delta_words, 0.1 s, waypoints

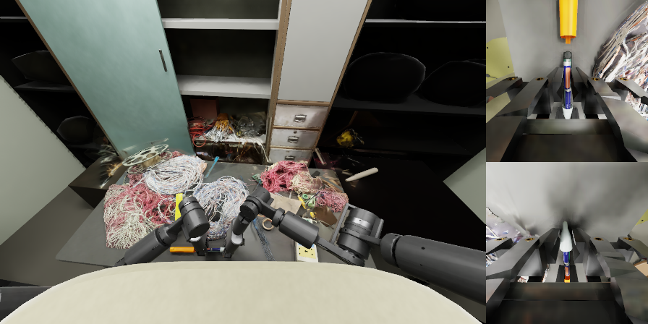R -75 778 271, -28 96 1, -2 0 -100, 17. L -164 770 271, -1 100 -1, 1 1 100, 11. Base. Camera 800, 0 68 73, 100 0 0

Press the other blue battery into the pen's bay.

R right 2 down 2 away 1 tipaway 0 close 17 L right 1 up 4 away 1 tipright 1 open 9 B500500500
